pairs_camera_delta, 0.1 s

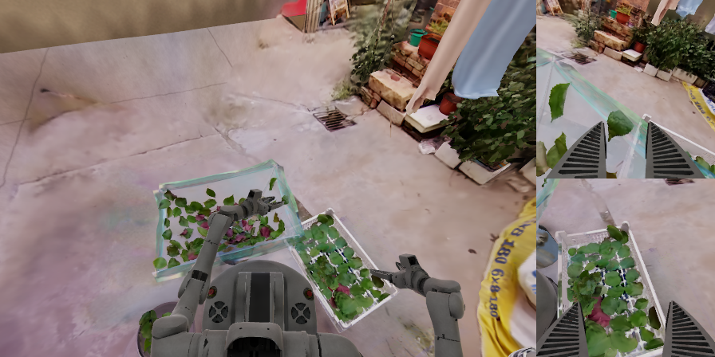R 523 402 1123, -16 10 98, 97 -18 17, 119. L 50 121 1351, 70 -13 71, 71 31 -64, 60. Camera 1695, 1 -64 -77

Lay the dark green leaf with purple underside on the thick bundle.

R: position x=+0 y=+0 z=+0 grip=-1 | L: position x=+5 y=-3 z=+23 rotation rx=-2.1 ry=-0.6 rz=-2.2 grip=+2
